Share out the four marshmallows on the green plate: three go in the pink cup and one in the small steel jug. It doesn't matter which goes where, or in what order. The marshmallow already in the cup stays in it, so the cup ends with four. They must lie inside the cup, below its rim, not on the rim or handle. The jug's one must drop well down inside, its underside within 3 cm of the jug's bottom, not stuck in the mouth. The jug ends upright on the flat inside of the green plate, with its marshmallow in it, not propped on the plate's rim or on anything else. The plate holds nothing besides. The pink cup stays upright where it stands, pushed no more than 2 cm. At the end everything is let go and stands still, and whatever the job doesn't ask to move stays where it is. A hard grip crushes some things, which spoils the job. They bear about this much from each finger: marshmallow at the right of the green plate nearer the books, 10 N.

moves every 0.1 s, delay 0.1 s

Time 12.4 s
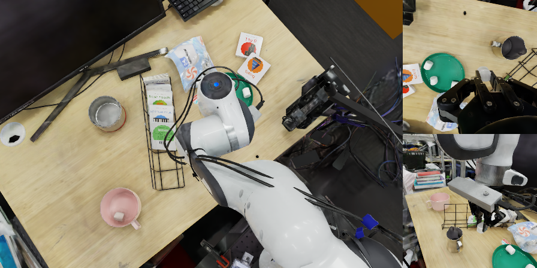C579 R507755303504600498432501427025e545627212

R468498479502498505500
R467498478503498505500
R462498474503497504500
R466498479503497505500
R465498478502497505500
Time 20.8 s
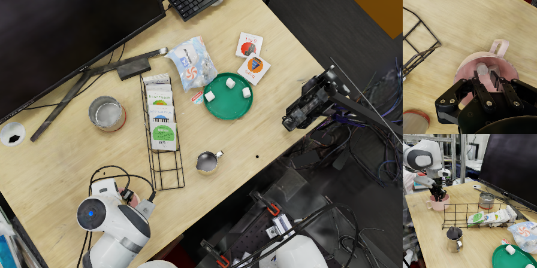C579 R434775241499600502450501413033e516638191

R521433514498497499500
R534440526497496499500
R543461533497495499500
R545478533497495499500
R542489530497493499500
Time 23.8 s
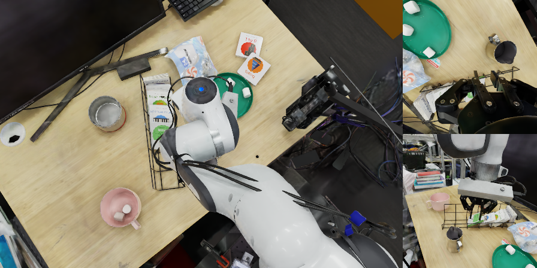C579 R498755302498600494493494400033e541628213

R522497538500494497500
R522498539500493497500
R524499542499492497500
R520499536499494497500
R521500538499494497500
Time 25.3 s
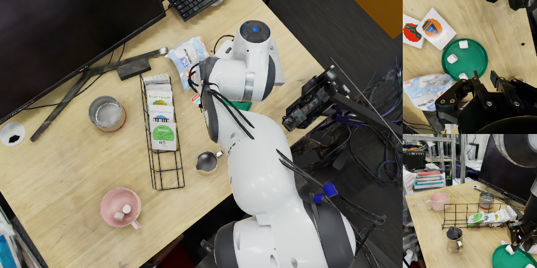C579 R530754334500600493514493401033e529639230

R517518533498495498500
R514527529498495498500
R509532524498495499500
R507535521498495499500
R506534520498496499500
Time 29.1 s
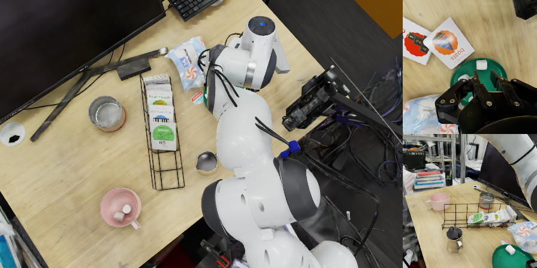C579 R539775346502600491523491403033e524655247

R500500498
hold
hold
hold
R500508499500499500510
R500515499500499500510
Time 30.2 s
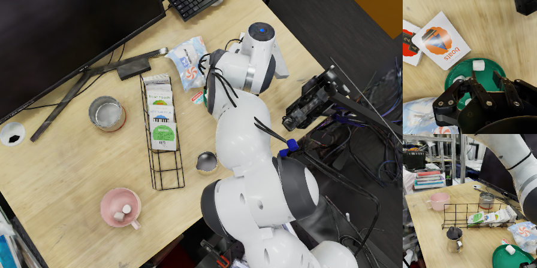C579 R539781343502599490523489403043e524656247

R503521507
R503518508
R503517508
R503517508
R503517508
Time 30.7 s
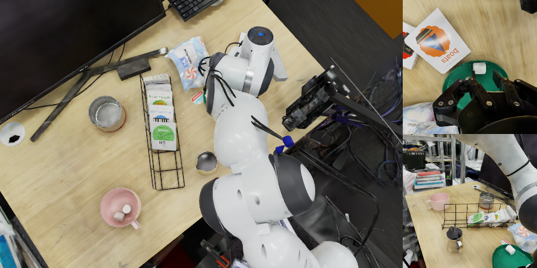C579 R539784343502599490523489403043e523658249

R503515508
R503512508
R502510508
R502509508
R502509508
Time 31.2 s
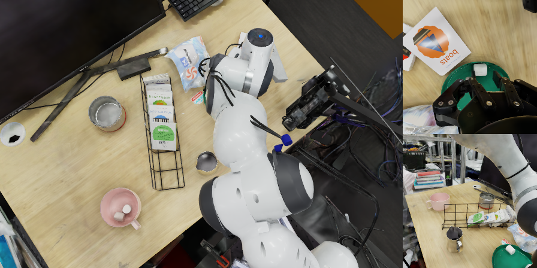C579 R539786343502599490523489403043e523659249

R502509508
R502508507
R501506506
R500503505
R499500504
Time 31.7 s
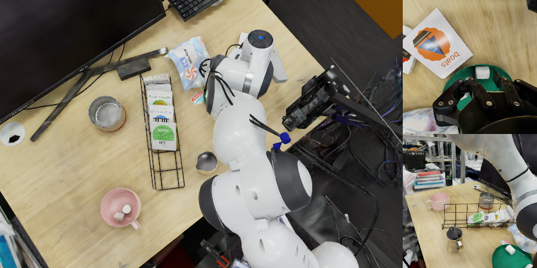C579 R540788344502600491523491403043e523660250

R499499503
hold
hold
hold
R500500498
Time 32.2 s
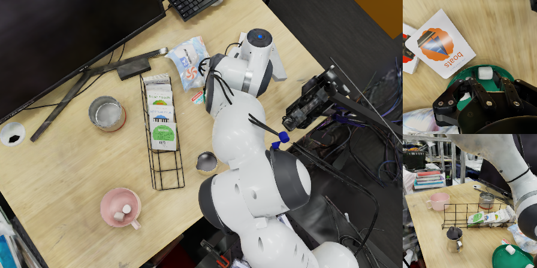C579 R540788345502600491523491403043e523661251

R500500498
R500500498
R500500498
R500500498
R500500498
R500500498
R500500498
R500500498
R500499498
R500499498
R500499498499500500482
R500499498499500500482
R500499499500500500486
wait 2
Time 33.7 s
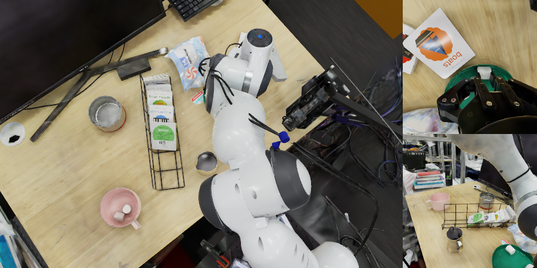C579 R540788345502600491523490403025e523660250

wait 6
R500484501
R499470502
R497451499
R494437494
R488437487
R484444480
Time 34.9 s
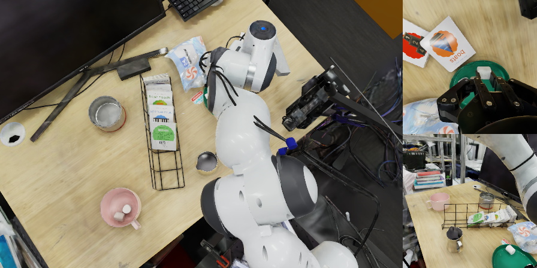C579 R539774347502600492524492403025e524655247

R488465480
R494482483
R500494487
R504499491498501497500
R504499493498501497500
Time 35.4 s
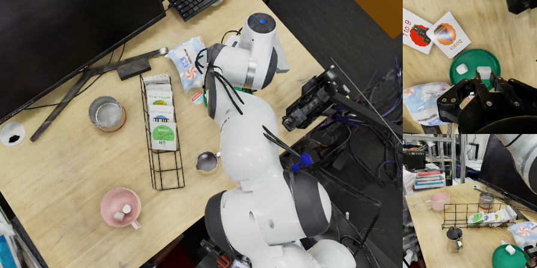C579 R535766343500600492524492403025e526648241

R503498495
R501497497
R500498498
R500498499
hold
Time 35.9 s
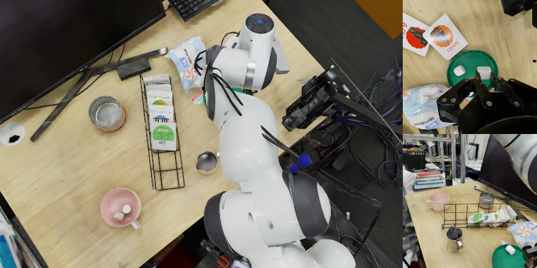C579 R536765342503600491523490403025e525648240

hold
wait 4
R491491492
R483482484501501501500
R473477476
R467476469501502501500
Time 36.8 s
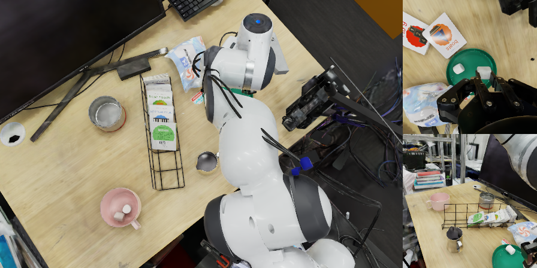C579 R532762340503600491522490403025e526646237

R465477465501503501500
R474484471501503501500
R475489471501503501500
R474493471502503501500
R471494470502504501500
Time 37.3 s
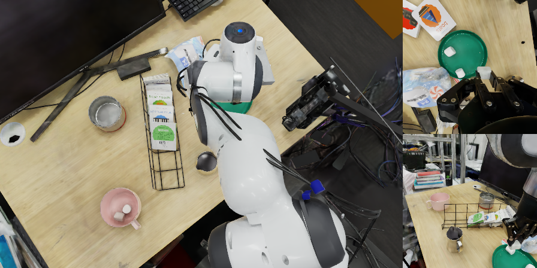C579 R521756328503599490519489402025e528639227

R475496477503503501500
R473497478504503501500
R472498478505503501500
R468499475505504501500
R473499480505503501500
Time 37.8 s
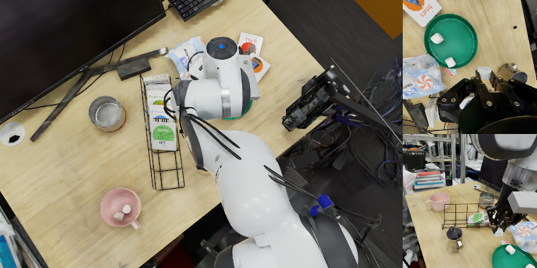C579 R509755317503599489516489402025e530634221

R472499479505504502500
R472498479505504502500
R468498476505505502500
R473497481504504502500
R471498480505504502500
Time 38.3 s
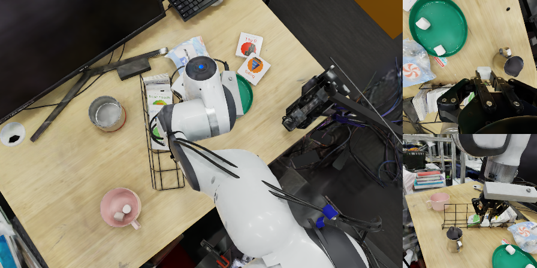C579 R498755306503600491512490401025e533631215

R471498480505504502500
R467498477505505502500
R472498482504504502500
R471497482504504502500
R470497481505504503500
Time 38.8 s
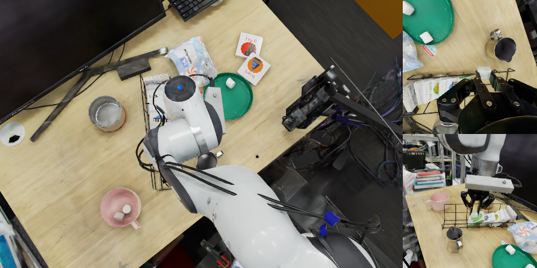C579 R488755296503600491507491401025e535629212

R465498478505505503500
R470498482505504503500
R468498480504504503500
R467498479504504502500
R463498476504505502500
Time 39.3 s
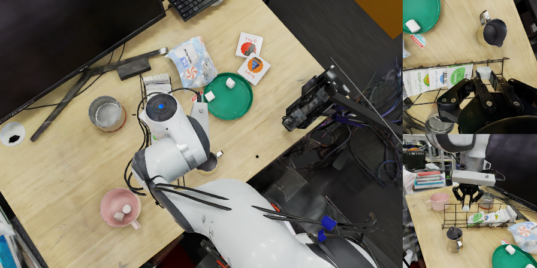C579 R477755287503600493503493400025e537628209

R469498482505504503500
R468499482505504503500
R467499481504504503500
R463499477504504503500
R468499482504503502500
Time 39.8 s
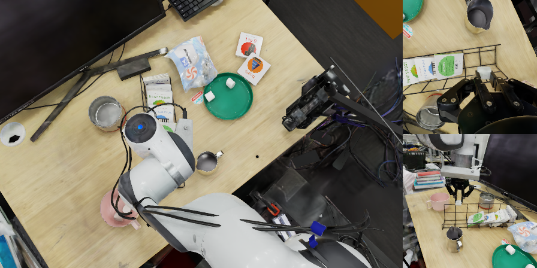C579 R466755276502600494498495400025e536628207

R466498481504504502500
R465498481504504502500
R460498480505504502500
R465498486504504502500
R464499485505504502500
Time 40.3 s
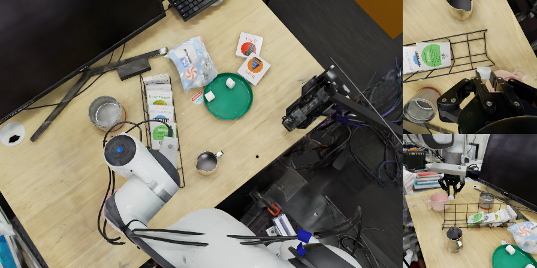C579 R455754265502600495495495400025e534628204

R462501485505504502500
R458502481505504501500
R463503487504503501500
R461505485504504501500
R459506484504504501500
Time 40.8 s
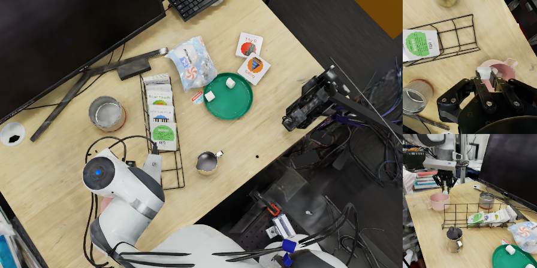C579 R445753256501600497492497400025e532629201

R456507479503504501500
R461507483503504501500
R461515483502503501500
R462521483502503501500
R459527481502503501500
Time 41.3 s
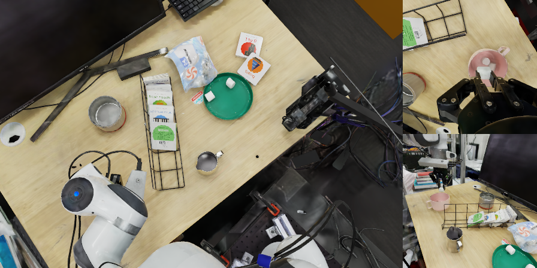C579 R434755246500600498489498401025e525632197

R465524487503503500500
R471534494503502501500
R478539501503502501500
R482542504502501502500
R485541507
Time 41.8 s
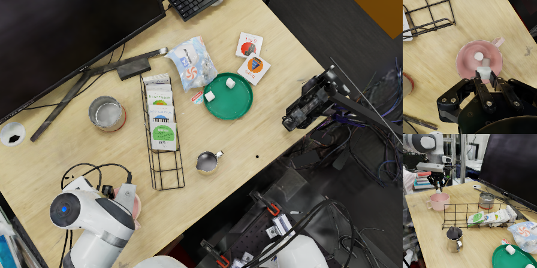C579 R429764240502600499487499401025e517637193

R485535508
R486529509
R486525509
R487522508
R487520508
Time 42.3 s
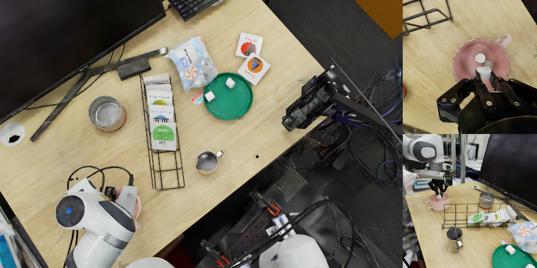C579 R428772240502600499486500401025e512640192

R488520508
R488519508
R488520508
R488518507
R488515507
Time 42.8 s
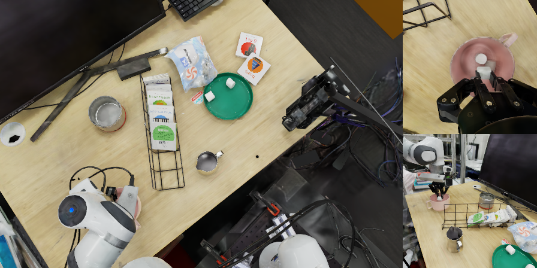C579 R428776240502600499486500401025e510642192

R488512507
R489511508
R489510508
R491509507
R494507505
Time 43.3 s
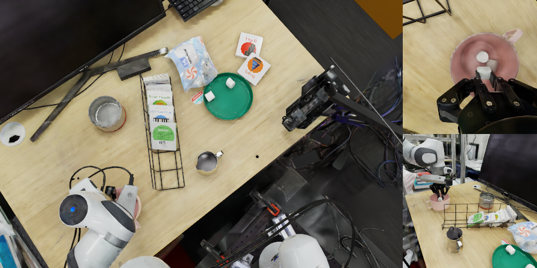C579 R426778242500600500487500401025e508644192

R496504502
R498501500
hold
R501498499
R502498499
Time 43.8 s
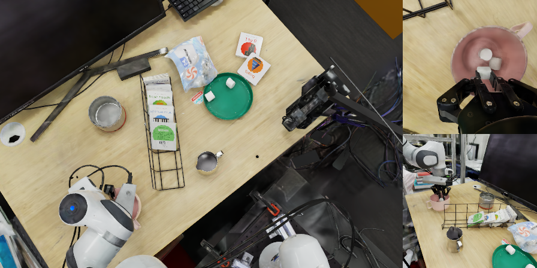C579 R424780243500600501487501401025e506645192

R502498499
R502498499
R502498499
R502498499
R502498499
R502498499
R502498499
R502498499
R502498499
R503499499
R503500499
R502500500
hold
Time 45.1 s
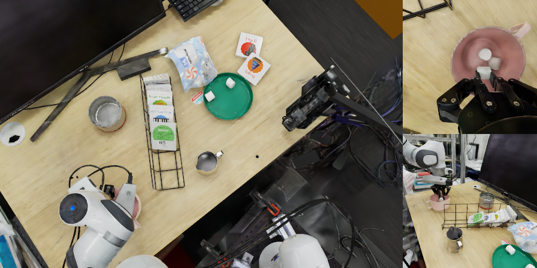C579 R425779242500600500487500401025e507645192

hold
hold
R500500500500500500507
R500500500500500500507
R500500500500500500506
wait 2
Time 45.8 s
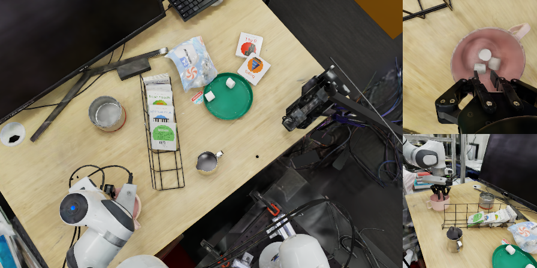C579 R425779242500600500487500401033e507645192

hold
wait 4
R500485500
R500470500
R504448504
R510432506500499498500
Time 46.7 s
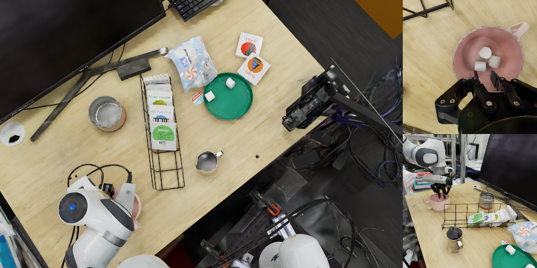C579 R424774244498600501488500401033e510642193

R520439513501498498500
R528452520501497499500
R535467525501496499500
R531482518501497498500
R531490520502495498500
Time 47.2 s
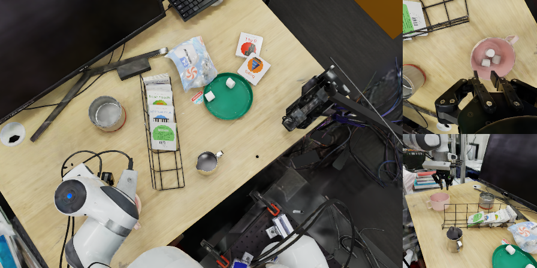C579 R431756252497600502491502400033e522634196

R531494523502493498500
R533496529503492499500
R526497526503494499500
R526497529503493501500
R526497532504492501500
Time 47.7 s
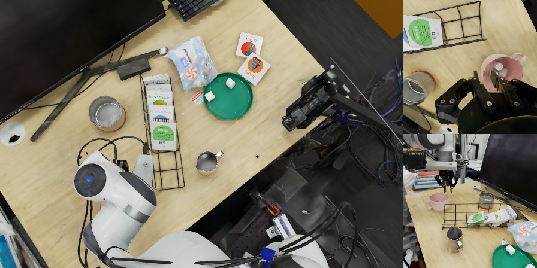C579 R443755261499600503497503400033e528631200

R528497536505491502500
R523496531504493502500
R524496531504493502500
R525496532504492502500
R528496536505491502500
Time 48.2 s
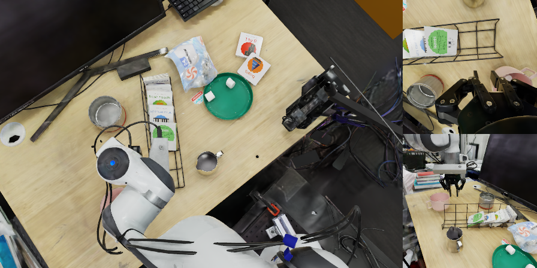C579 R453755272498600506506506400033e533629204

R523496531504492501500
R523496532504492502500
R523495533505491502500
R527496538506490502500
R523496532505492501500
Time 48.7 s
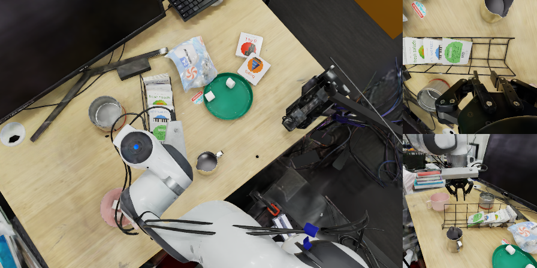C579 R463756283496600509516509402033e537628207

R524495532505492502500
R524495534505491502500
R527495538505490502500
R522495533505492501500
R523495534505492502500
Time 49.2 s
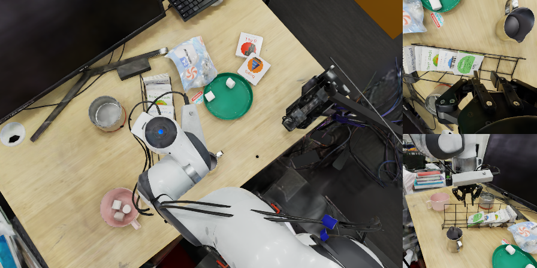C579 R475756294495599512525513404033e540628209

R522495535505491502500
R526495538505490502500
R521496533504493502500
R522496535504493502500
R522497537505492502500
